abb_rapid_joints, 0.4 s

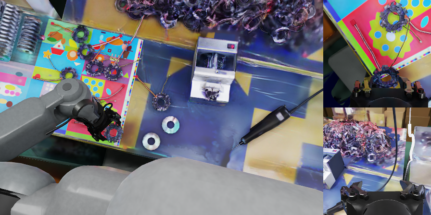R joints 84 -75 -85 116 4 -30 -78, 297 -463 269, 78 28 -57, 34 -94 0, 89. L joints 71 -35 0 -117 -145 -5 -75, 187 195 54, -14 -22 -97, 87 -50 -1, 60. Camera 108 12 1133, 18 4 -98, 23 -97 0
T_ROB_R: MoveAbsJ [83.7,-74.9,-84.6,115.9,4.5,-29.9,-77.8], vmax, fine, tool0;
T_ROB_R: g_MoveTo 89.4;
T_ROB_L: MoveAbsJ [71.2,-35.1,-0.4,-116.7,-145.3,-4.7,-74.7], vmax, fine, tool0;
T_ROB_L: g_MoveTo 60.0;

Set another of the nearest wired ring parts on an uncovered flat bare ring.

T_ROB_L: MoveAbsJ [63.1,-42.4,10.3,-117.4,-140.1,-13.1,-78.0], vmax, fine, tool0;
T_ROB_L: g_MoveTo 46.9;
